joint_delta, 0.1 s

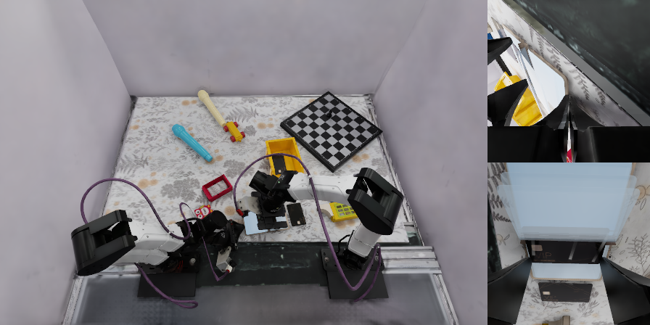R joints 58 98 57 -40 -11 -41, 152 -48 23, -6 24 -97, 99 17 -2, 85. L joints -65 65 4 17 13 102, 111 63 11, 11 -73 -67, -9 66 -74, 0. Camera -195 54 953, 53 0 -85, -1 -100 -1

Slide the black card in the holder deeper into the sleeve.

R508513522480516509495 L501503501497502501500
